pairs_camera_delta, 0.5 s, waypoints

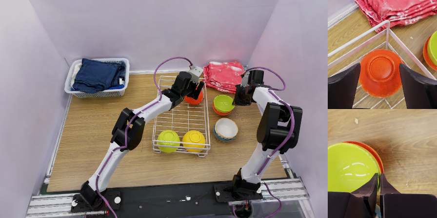R 380 -35 1004, -6 0 100, 99 16 6, 5. L 164 -116 1002, 60 -40 70, 77 53 -35, 67. Camera 896, 0 -56 -83

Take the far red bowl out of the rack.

R: position x=+1 y=+3 z=+11 rotation rx=+1.0 ry=+0.0 rz=-0.1 grip=-5 | L: position x=+0 y=+13 z=+14 rotation rx=-0.8 ry=-0.5 rz=+0.3 grip=+1
